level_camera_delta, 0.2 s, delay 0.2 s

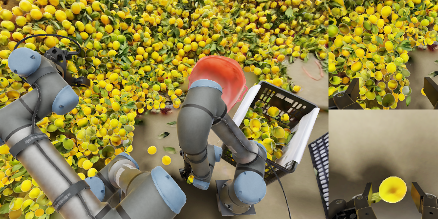R 159 1209 299, 8 93 -36, 98 0 22, 56. L -363 631 525, 1 88 47, 100 -2 3, 87. Camera 1239, 0 84 55, 100 0 0

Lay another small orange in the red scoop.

R502503498500500500497
